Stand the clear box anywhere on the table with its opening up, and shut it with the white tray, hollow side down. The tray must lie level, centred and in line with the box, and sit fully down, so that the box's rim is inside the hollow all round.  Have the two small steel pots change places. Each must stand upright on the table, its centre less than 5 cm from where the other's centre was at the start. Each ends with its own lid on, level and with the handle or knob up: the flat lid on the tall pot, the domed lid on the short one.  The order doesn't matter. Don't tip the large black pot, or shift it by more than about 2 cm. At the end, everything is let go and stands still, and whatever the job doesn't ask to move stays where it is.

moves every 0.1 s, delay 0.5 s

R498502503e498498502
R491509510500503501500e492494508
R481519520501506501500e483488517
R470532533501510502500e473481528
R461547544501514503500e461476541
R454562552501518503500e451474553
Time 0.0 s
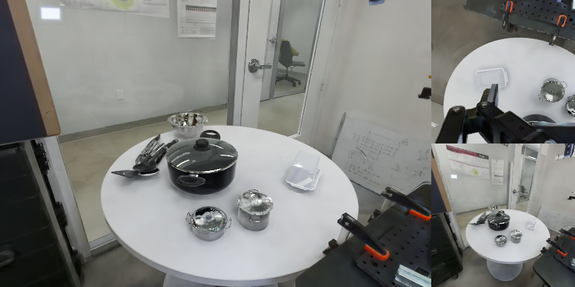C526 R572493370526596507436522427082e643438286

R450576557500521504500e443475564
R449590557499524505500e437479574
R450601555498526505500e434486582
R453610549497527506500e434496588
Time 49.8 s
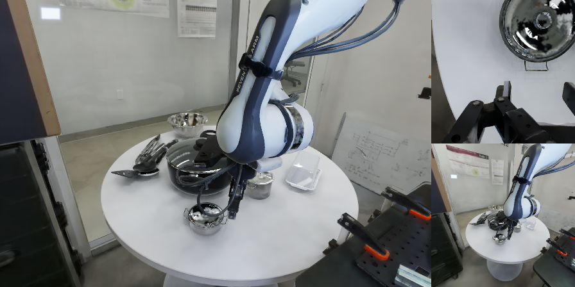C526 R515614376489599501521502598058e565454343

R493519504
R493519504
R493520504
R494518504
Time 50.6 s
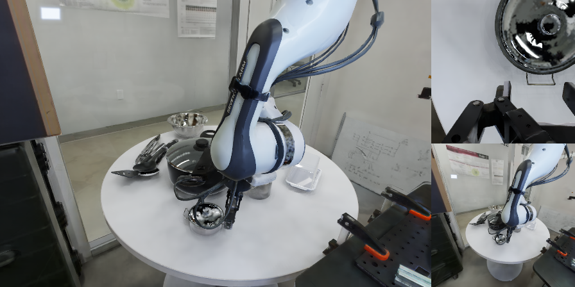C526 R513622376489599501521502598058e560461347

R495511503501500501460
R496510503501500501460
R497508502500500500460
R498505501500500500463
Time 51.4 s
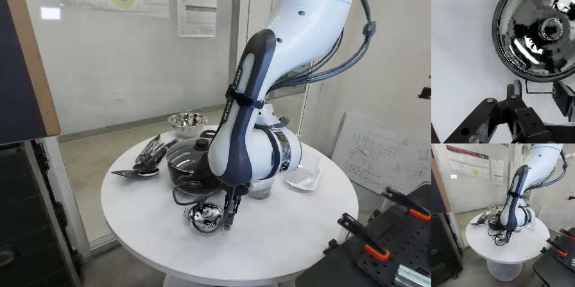C526 R512625377488599502521501598035e559464349

R502502499
R502502499
R502502499
R502502499
R502502499
R502502499
R502502499
R502502499
R502502499
R502502499
R502502499
R505489499
R509477500
R523476502
R538476503
R550478503
R544479502
R545480502
R546481501
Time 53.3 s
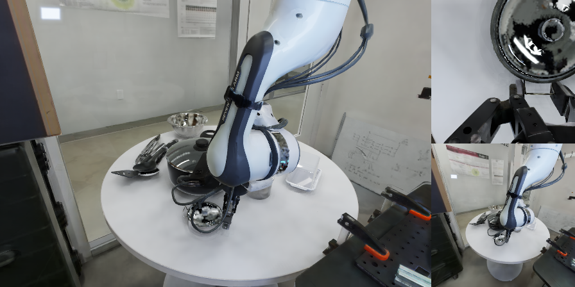C526 R512625378488599502521500598032e559464349

R549481501
R542482500
R539485501
R534488500
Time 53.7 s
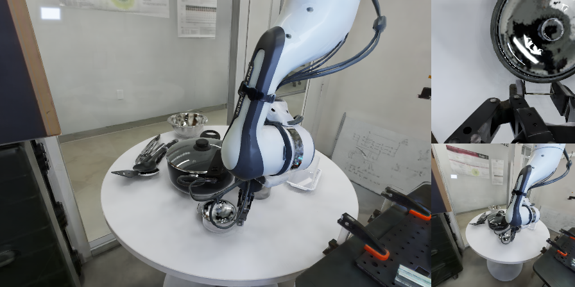C526 R523624380489599502522501598032e563462354

R530490499
R527491498
R523493498
R518493498
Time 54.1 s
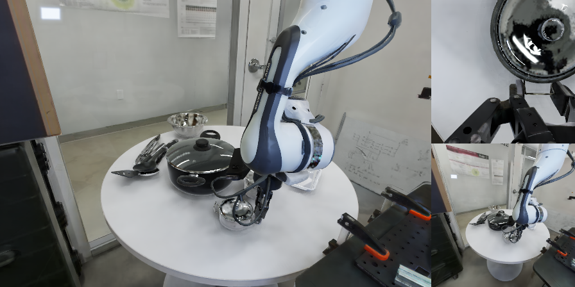C526 R535624382489599501523501597032e570460362

R512497497
R507499496
R505501496
R504503496
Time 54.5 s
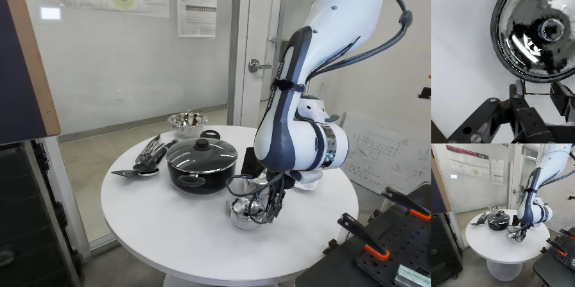C526 R542624383489599501523501597032e576460368

R503504497
R502503499
R502502499
R502502499
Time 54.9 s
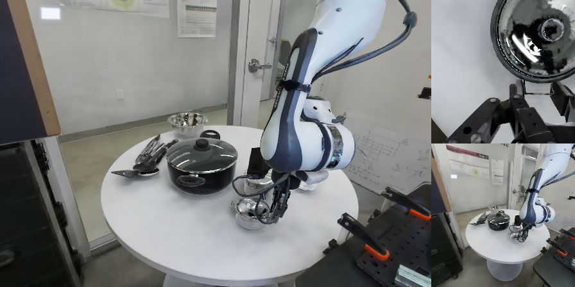C526 R545624383489599501523501597032e578460370

R502502499
R502502498
R502502498499499500526
R502502498499499500526
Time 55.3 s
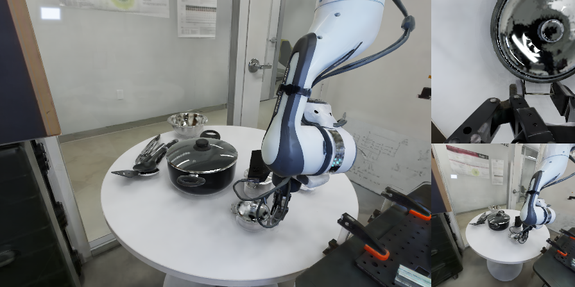C526 R546625382489599502522500597032e578462371

R502502498499499500526
R502500499500499500518
R501498501500500500510
R501496502
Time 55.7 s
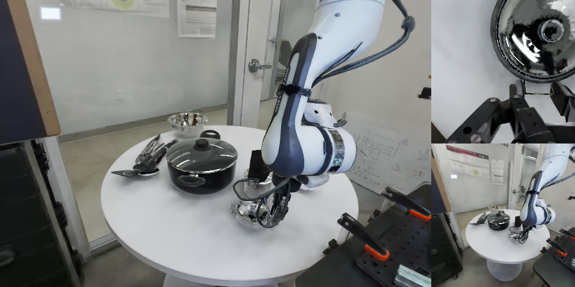C526 R546626382489599502522500597032e578462371

R501496501
R501496501
R501496501
R501496501
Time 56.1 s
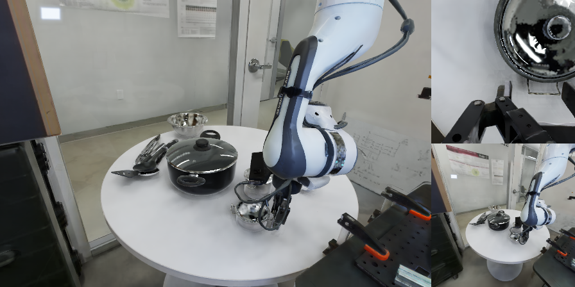C526 R546627381489599501520501598057e578463372

R501496500
R501496499
R501497498
R502498497
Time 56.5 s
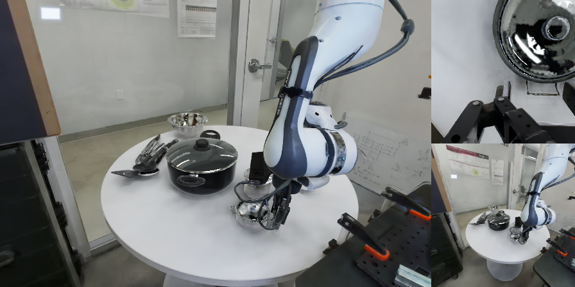C526 R546627382489599501521501598058e578463372

R502499497
R501499497
hold
hold
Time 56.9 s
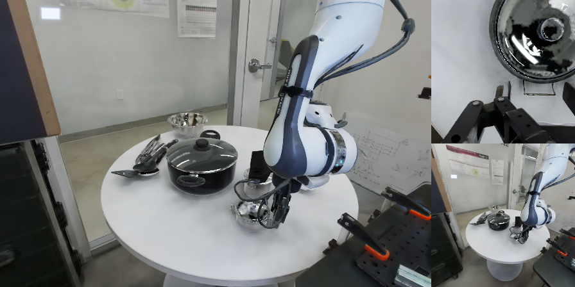C526 R546626383488599502521501598058e578463372

hold
hold
hold
hold
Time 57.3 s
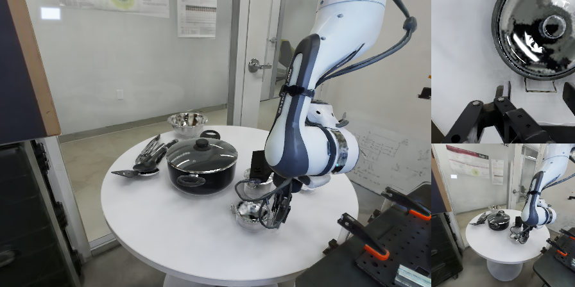C526 R546626382489599502521501598058e578462372

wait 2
R502478501500499500500
R504456502500498500500
R504437511500492501500
R504424519500486501500
R505422526501480501500
R506425530501476500500
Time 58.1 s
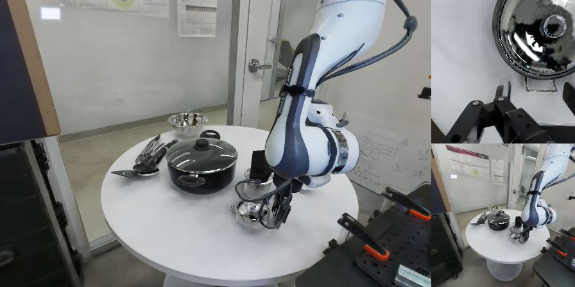C526 R546626382489599502521501598058e579460370

R506439532501474500500
R506452533501473500500
R505471536501472501500
R503486541500471501500
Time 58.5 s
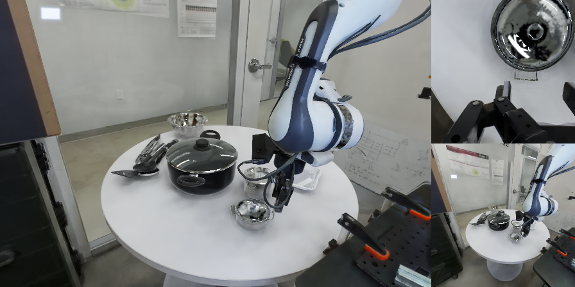C526 R546612386488599500514502599058e584449361

R500497546500471501500
R500503550500471501500
R499508553500471500500
R498511553499471500500
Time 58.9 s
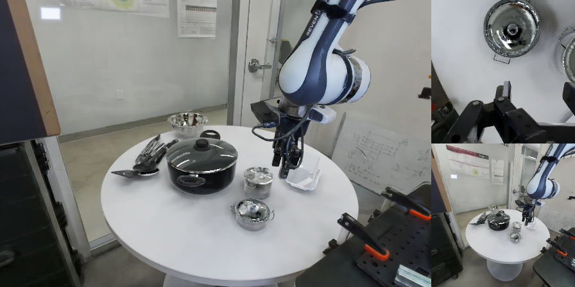C526 R547593395489599498491501600058e595437348

R497517553499471500500
R496521552499471501500
R496527549499472501500
R496530543499474501500
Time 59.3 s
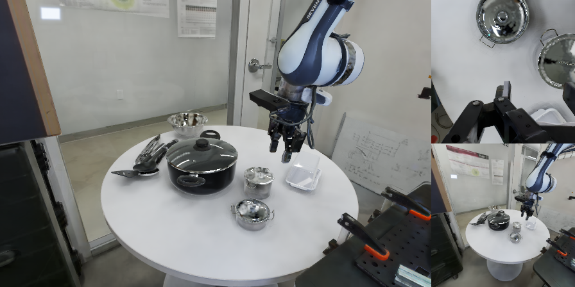C526 R549588406489599495464501593058e598436348

R495531537499478501500
R494529531498481501500
R493527525498484502500
R493523522499487502500
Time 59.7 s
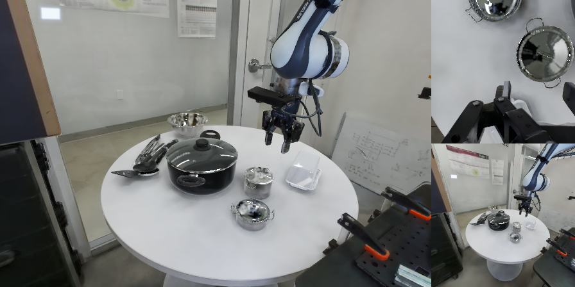C526 R549588418491599493441501581058e597439355

R493521519499489502500
R493519516499490502500
R493518515499490502500
R494518515499491502500
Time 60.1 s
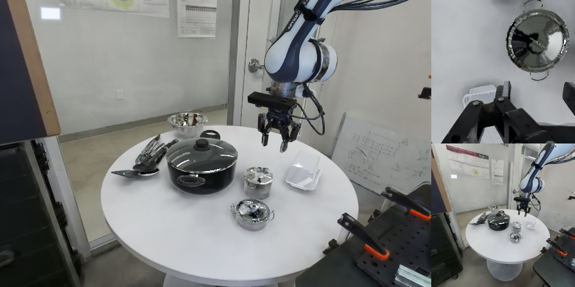C526 R550593427494599491427502568058e595444363

R494518515498491502500
R495517512498493502500
R494515510498495502500
R494513508499496502500
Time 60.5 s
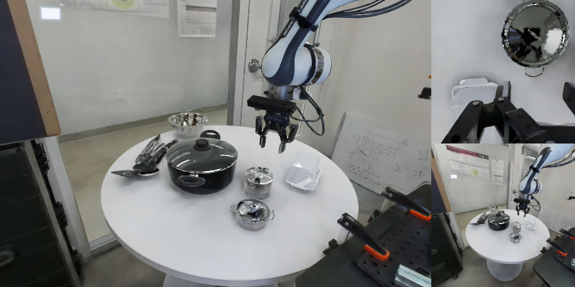C526 R550596430495599490421502561058e594447366

R494512507499496503500
R494512506499496503500
R495512506499497503500
R496511506499498502500
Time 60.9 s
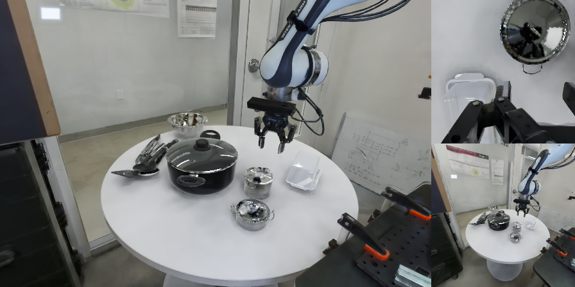C526 R550598432495599490418502557058e593449368

R497508505
R497505504
R497501502
R498499500
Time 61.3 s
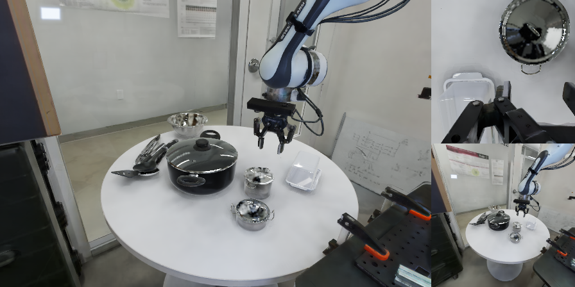C526 R549598433495599489417502556058e593450369

R499498499
R500498499
R500498499
R501498499
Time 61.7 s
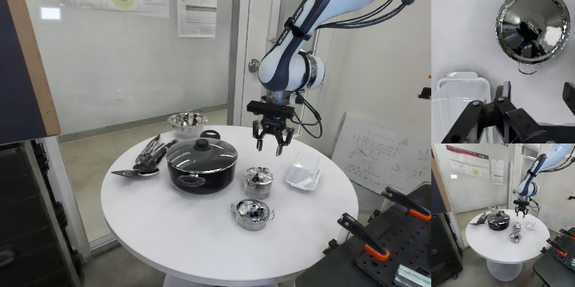C526 R549601434494599488416502555058e593452372

R501498499
R501498499
R501498499
R501498499
R501498499
R501498499
R501498498
R501498498
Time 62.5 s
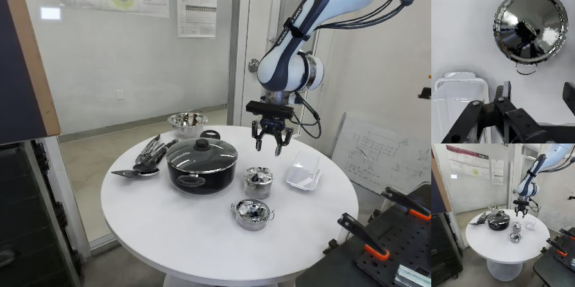C526 R548601435494599488416501555058e593453372

R501499498
R501500498
hold
hold
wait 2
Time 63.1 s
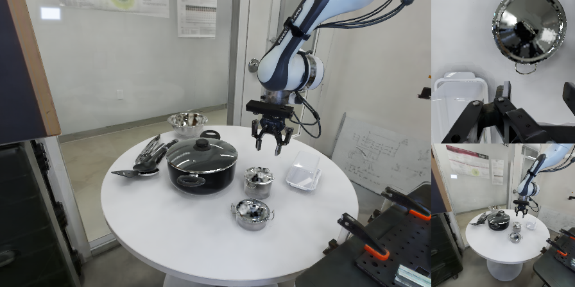C526 R548601435493599488416501555058e593452372

hold
hold
hold
hold
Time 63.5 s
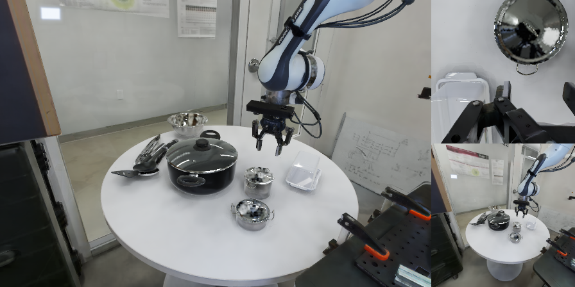C526 R548601434494599488416501555058e593452372

R500515499
R499529497
R498538496
R497543497
R496541499
R495536501
R494530503
R493525505
R493521506
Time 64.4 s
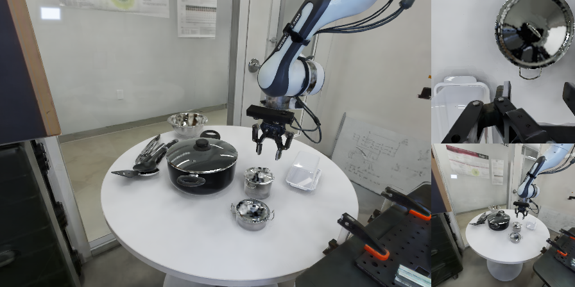C526 R549606433494599489416501555058e592454373

R493519506
R493518506
R494517505
R494518505
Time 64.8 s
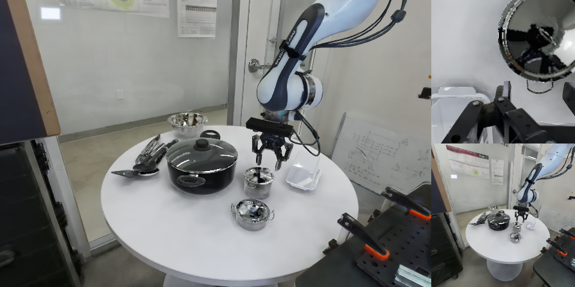C526 R549614431494599489417501555058e590459377

R494518504
R494516504
R493514505
R493511505
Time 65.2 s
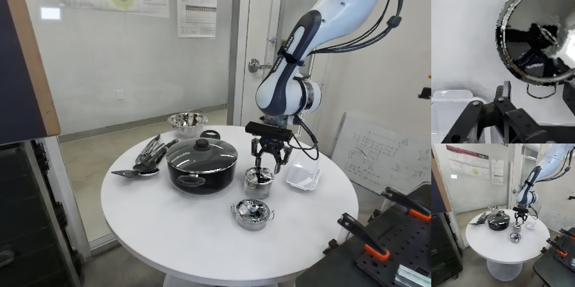C526 R549617431494599489417501555058e589461378

R494510505
R494509505500499501460
R494509504500499501460
R495509504500499501460
